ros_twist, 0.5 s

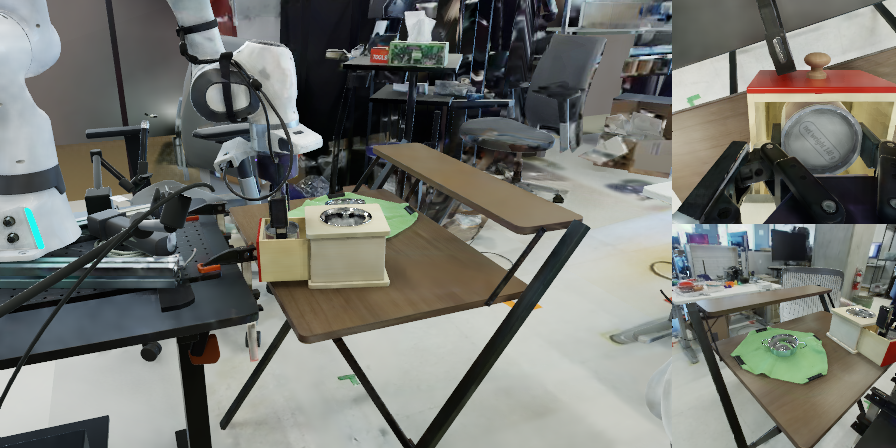R 427 -103 82, 3 -1 -100, 25 97 0, 65. Camera 213 -1038 486, 30 88 -37, 95 -32 0

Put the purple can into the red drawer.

twist: {linear: {x: -0.001, y: 0.000, z: -0.021}, angular: {x: 0.00, y: 0.00, z: 0.00}}
gripper: {position: 0.025}
